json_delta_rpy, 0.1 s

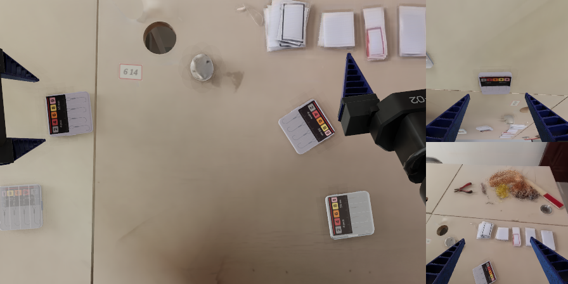R 442 -212 246, 82 13 -56, 15 -99 -2, 103. L 401 243 57, 5 -34 -94, 99 14 0, 88. Camera 320 -14 721, 6 -1 -100, 1 -100 1

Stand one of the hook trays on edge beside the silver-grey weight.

{"left": {"position": {"x": 0.2, "y": -3.2, "z": -10.2}, "rotation": {"roll": 0.5, "pitch": 0.3, "yaw": -0.3}, "grip": 0.86}}
